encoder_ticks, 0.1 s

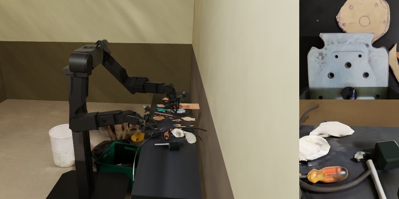R joints 4 6 -1 -104 -5 0 32, 441 -241 90, 93 -2 -38, -1 -100 3, 99. L joints 39 -13 -36 68 30 16 -75, 570 134 57, 35 -7 -93, -20 -98 0, 76. Camera 539 -1710 803, -8 94 -34, 100 9 0
2097,2114,2031,863,1996,2053,2412,99,2495,1900,1635,2825,2387,2233,1193,76

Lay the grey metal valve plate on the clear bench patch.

2097,2114,2031,863,1996,2053,2412,99,2524,1889,1654,2749,2403,2211,1216,59
